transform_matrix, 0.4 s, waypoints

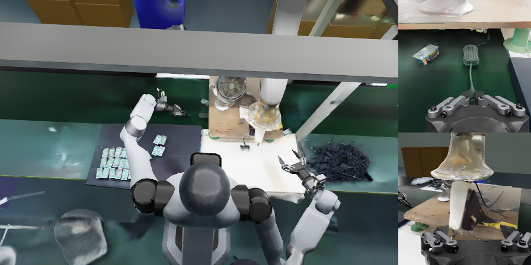R 299 -443 232, 89 37 -27, 39 -92 0, 90. L 643 109 18, 5 -83 -56, -100 -7 0, 9. Camera -146 21 1279, 46 0 -89, 4 -100 2
right matrix: 0.252 0.389 0.886 0.299 0.110 -0.921 0.373 -0.443 0.962 0.003 -0.275 0.232; gripper: 0.090
left matrix: 0.041 -0.998 0.055 0.643 -0.557 -0.068 -0.828 0.109 0.830 0.003 -0.558 0.018; gripper: 0.009

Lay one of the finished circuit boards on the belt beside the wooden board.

left matrix: 0.080 -0.990 0.120 0.640 -0.540 -0.144 -0.829 0.211 0.838 0.002 -0.545 0.026; gripper: 0.000
